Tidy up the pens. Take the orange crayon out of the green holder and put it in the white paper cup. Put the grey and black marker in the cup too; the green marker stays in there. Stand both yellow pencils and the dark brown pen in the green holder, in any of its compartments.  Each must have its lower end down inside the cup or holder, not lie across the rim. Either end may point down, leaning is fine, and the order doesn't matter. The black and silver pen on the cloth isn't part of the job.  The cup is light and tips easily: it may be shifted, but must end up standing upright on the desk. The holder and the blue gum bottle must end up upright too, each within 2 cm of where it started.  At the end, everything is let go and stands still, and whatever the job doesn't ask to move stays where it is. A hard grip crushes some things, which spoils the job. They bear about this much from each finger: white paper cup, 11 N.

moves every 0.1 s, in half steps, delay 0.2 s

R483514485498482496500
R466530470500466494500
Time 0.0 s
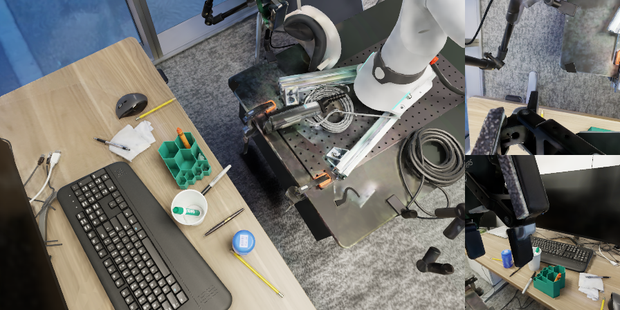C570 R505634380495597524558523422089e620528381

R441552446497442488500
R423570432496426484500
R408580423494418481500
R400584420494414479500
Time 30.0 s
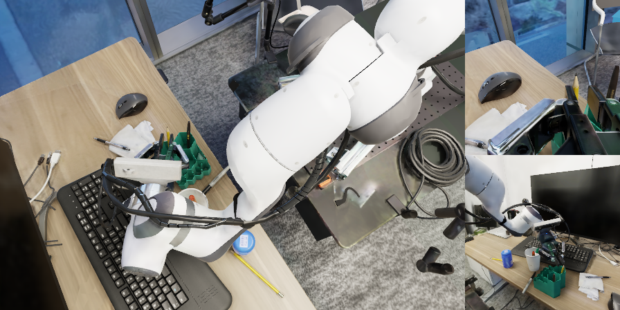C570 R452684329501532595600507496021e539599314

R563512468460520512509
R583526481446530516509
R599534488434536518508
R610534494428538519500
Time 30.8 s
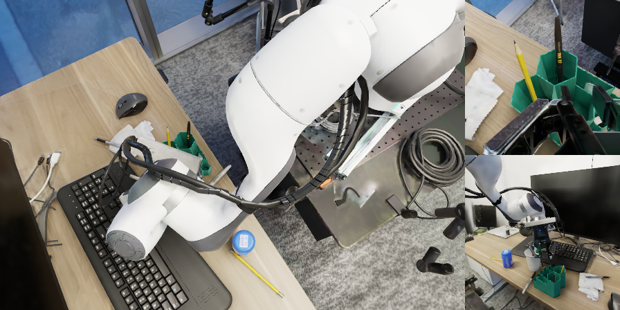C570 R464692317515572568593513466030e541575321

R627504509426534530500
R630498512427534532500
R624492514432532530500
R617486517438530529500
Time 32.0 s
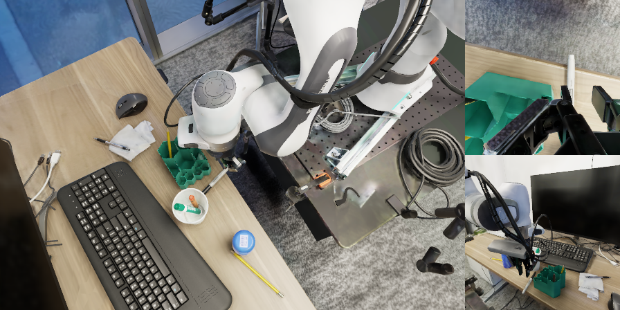C570 R488697315501600501572500431030e553542347

R514496507
R506498504
hold
R496502500
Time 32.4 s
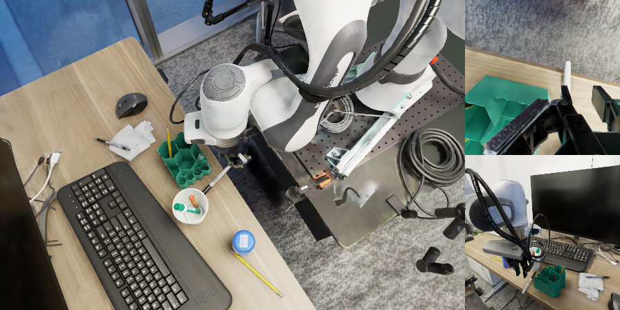C570 R491695317500600500574500432030e555540348

R495504498
R495504498
R495504498
R495504498
R495504498
R495504498
R495504498
R495504498
R497506499
R500506500
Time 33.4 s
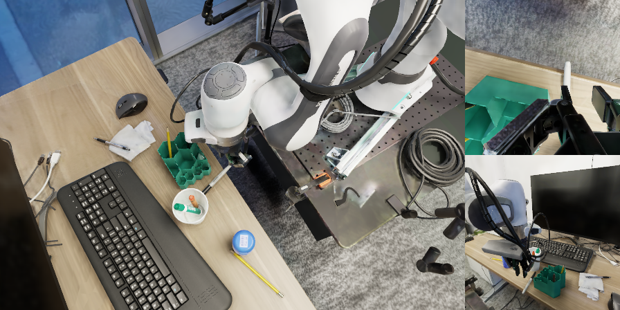C570 R491695317500600500574500432030e556540348

R500506500
hold
hold
hold
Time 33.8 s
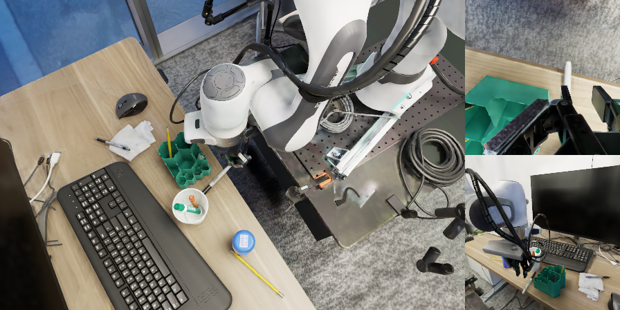C570 R490696317500600500574500432030e555541348

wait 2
R500518500
R501538502
R500574500
R500602500500502500500
R499606498
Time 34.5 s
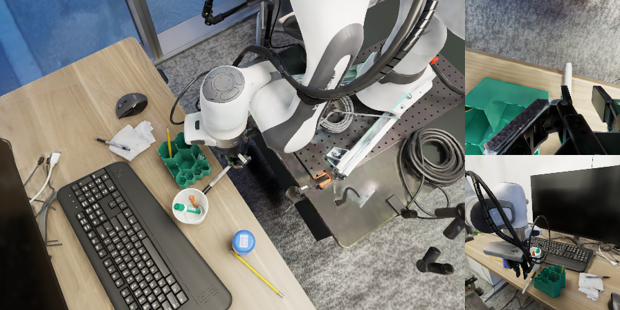C570 R490698317500600500574500432030e553542347

R497600497
R494568496
R491536495
R491512493
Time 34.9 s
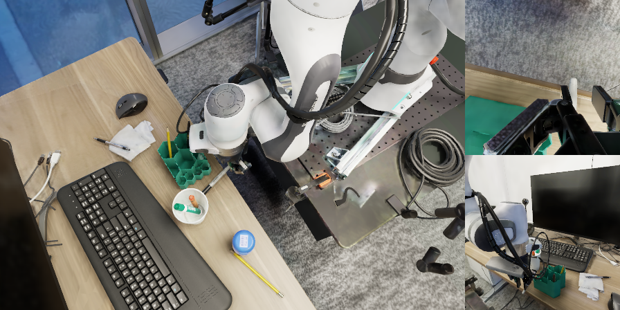C570 R492712318501600501573500432030e546550343

R493498494
R496494495
R498496496
R501500497
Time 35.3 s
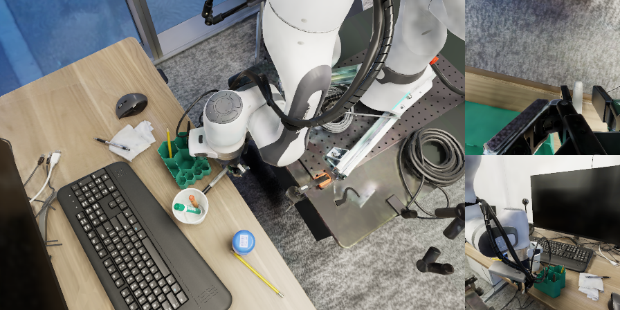C570 R490715317501600501573500432030e543553342

R502506499
R502508499
R503512501
R503514501
R501514502
R500514500500500500470
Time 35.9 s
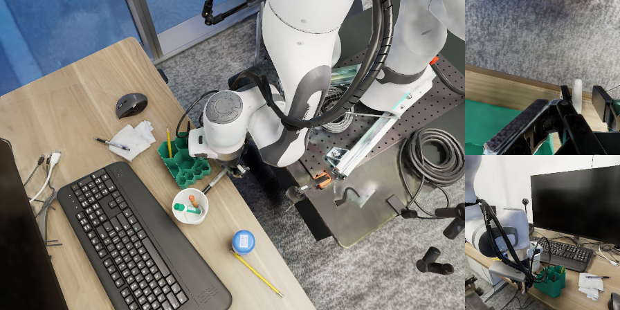C570 R490715317501600500573500432030e543554342

R500512500500500500470
R499510498500500500472
R497508499500500500482
R502480504506496498491
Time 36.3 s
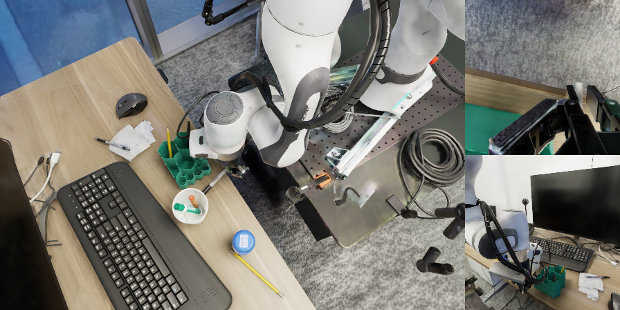C570 R491716317501600500573500432014e542554341

R506450509509490496491
R516414519529472486491
R526378533546454479491
R523352530560442478491
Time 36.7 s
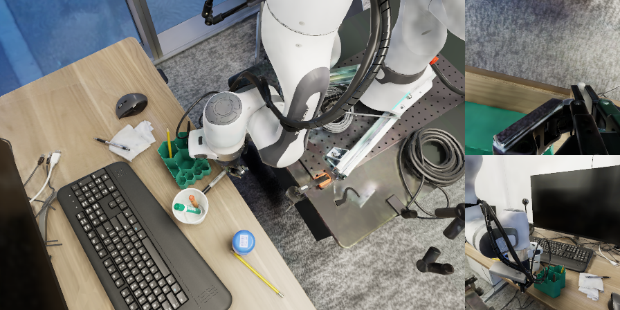C570 R491715317502600502574500433009e544553341

R520340522566438482491
R505336507569438489491
R490340496571438495491
R469346476574438502491
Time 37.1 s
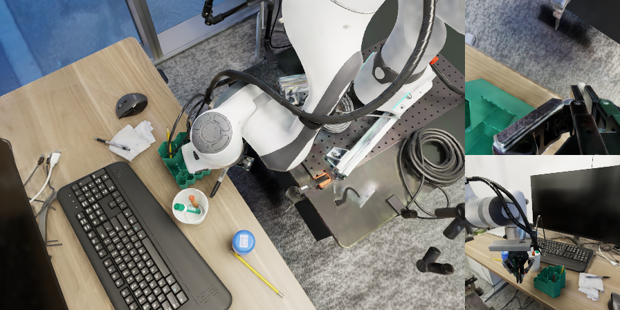C570 R494697319510595529591504458009e554545338

R452352461575438509491
R437362446574436513491
R428374434574436513491
R419396423576436512491
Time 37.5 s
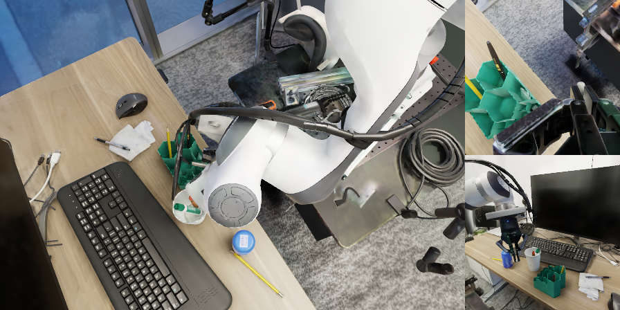C570 R492675314496580560599511492009e563542333

R411416413576438512491
R405440405578438511491
R400456398580440511491
R398474392580440511491
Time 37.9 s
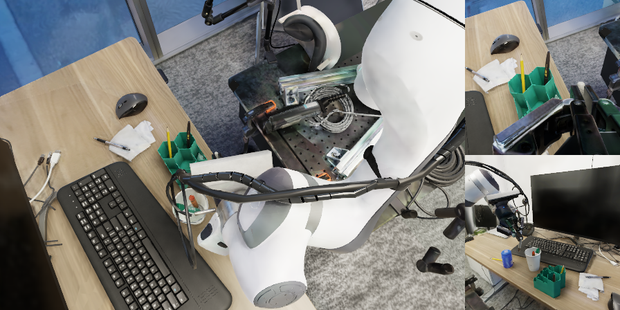C570 R484659303470555578595512529009e567548322

R397484384581440513491
R404490392574446513491
R414492399566454514491
R438486428546470514491
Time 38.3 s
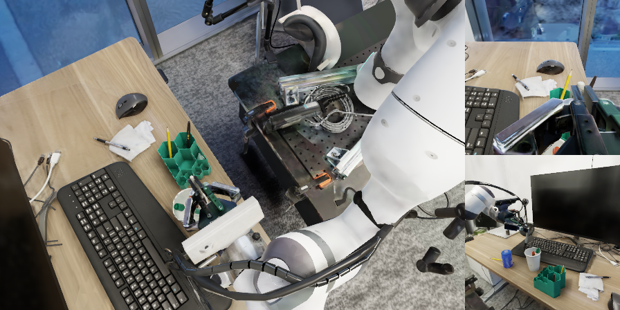C570 R471657290444526579581497559009e567562309

R458478450529482512491
R474470467515490511491
R482466477508494510491
R488464481506494510491
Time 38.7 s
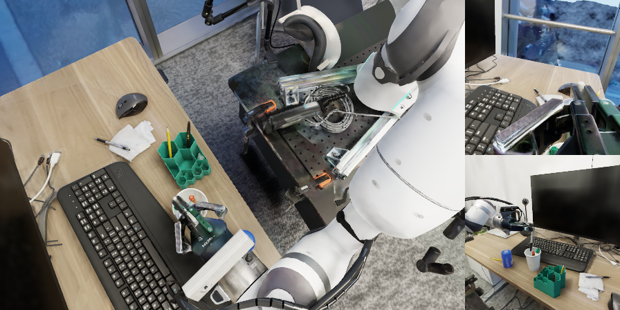C570 R464660281433509573572485568009e566574301

R491468484506494510491
R495478487506496509491
R499488492504498505491
R498496496
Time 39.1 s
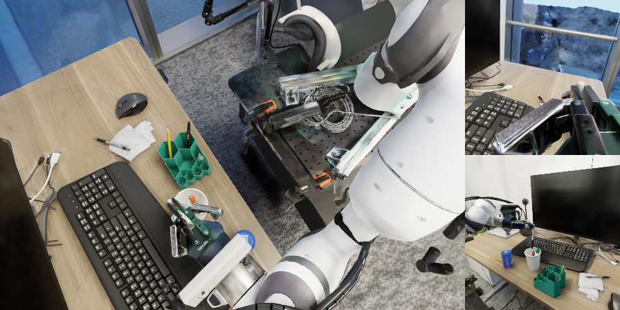C570 R462657280431506572571486569009e567575301

hold
R496502502
hold
hold
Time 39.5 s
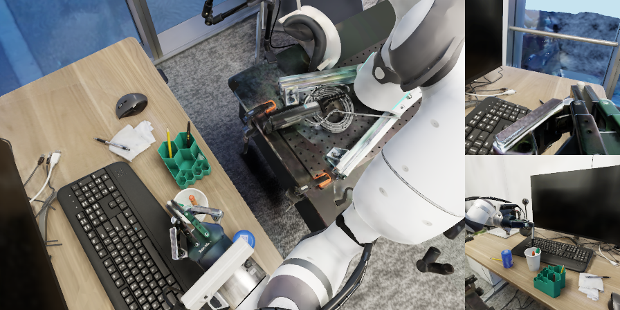C570 R462656279430504572571486569009e568575300

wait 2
R504516498
R506532498
R508564499
R510590498
R511612500
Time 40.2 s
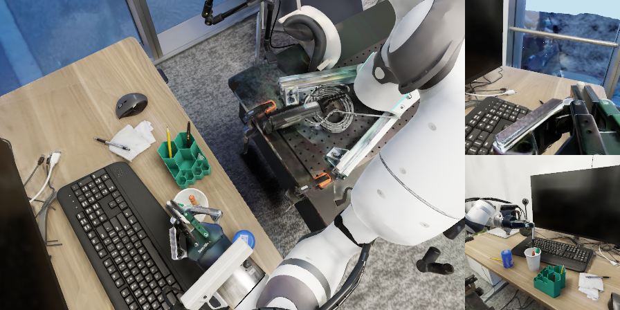C570 R462657279430503572571485569009e567577299

R509624501
R507620501494502500491
R505614502491504499491
R503592503488504498491
